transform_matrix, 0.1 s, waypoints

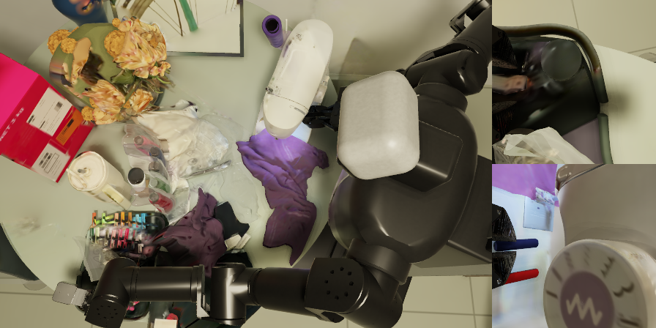R 241 -239 107, 79 11 -60, 14 -99 1, 9. L 538 496 36, 31 5 -95, 16 -99 0, 35. Camera 192 287 1258, 12 -26 -96, -90 -43 0
right matrix: 0.592 0.138 0.794 0.241 0.089 -0.990 0.106 -0.239 0.801 0.008 -0.599 0.107; gripper: 0.009
left matrix: 0.937 0.155 0.312 0.538 0.149 -0.988 0.045 0.496 0.315 0.004 -0.949 0.036; gripper: 0.035

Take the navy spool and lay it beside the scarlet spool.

right matrix: 0.585 0.147 0.797 0.241 0.090 -0.989 0.117 -0.239 0.806 0.003 -0.592 0.103; gripper: 0.000
left matrix: 0.940 0.153 0.305 0.536 0.145 -0.988 0.048 0.497 0.309 -0.001 -0.951 0.027; gripper: 0.036
